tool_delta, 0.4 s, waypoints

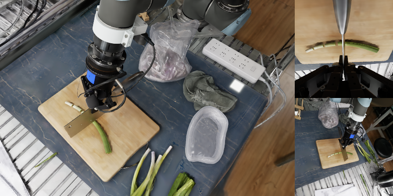R -129 647 329, -26 94 -23, 67 0 -74, 3. Camera 754, 3 87 49, 100 -4 0

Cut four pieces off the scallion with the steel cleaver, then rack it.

R501505502501501502497
